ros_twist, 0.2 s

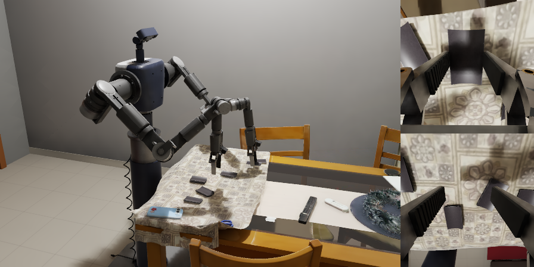R 477 -166 107, 0 1 -100, -1 -100 -1, 64. L 603 113 47, 16 0 -99, -2 -100 0, 48. Camera 950 -1673 869, -32 88 -34, 94 35 0

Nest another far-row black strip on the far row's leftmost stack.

right_twist: {linear: {x: 0.000, y: 0.000, z: 0.000}, angular: {x: 0.00, y: 0.00, z: 0.00}}
right_gripper: {position: 0.065}
left_twist: {linear: {x: 0.019, y: 0.240, z: 0.007}, angular: {x: 0.01, y: 0.00, z: 1.14}}
left_gripper: {position: 0.043}
